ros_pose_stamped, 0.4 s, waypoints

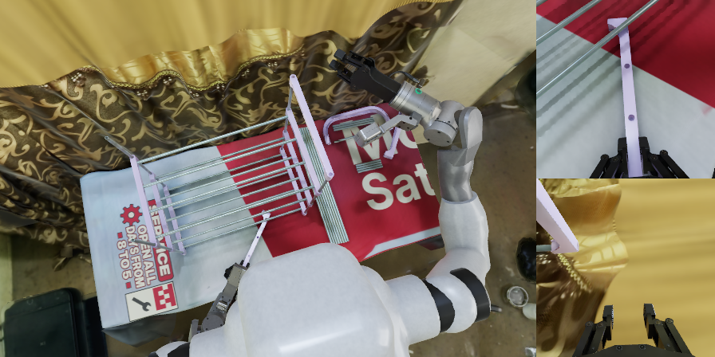R 493 -203 550, 72 69 7, -3 -7 100, 32. L 153 113 15, 60 -48 -64, -63 -77 0, 13. Camera 121 44 1231, 23 -6 -97, -25 -97 0
right_pose: {position: {x: 0.4934, y: -0.2031, z: 0.5497}, orientation: {x: 0.278, y: 0.624, z: 0.676, w: 0.277}}
right_gripper: {position: 0.0323}
left_pose: {position: {x: 0.1528, y: 0.1134, z: 0.0147}, orientation: {x: 0.853, y: -0.305, z: 0.399, w: 0.140}}
left_gripper: {position: 0.0128}

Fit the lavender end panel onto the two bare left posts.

right_pose: {position: {x: 0.4934, y: -0.2031, z: 0.5498}, orientation: {x: 0.278, y: 0.624, z: 0.675, w: 0.278}}
right_gripper: {position: 0.0317}
left_pose: {position: {x: 0.0769, y: 0.1654, z: 0.0334}, orientation: {x: 0.852, y: -0.308, z: 0.401, w: 0.134}}
left_gripper: {position: 0.0000}
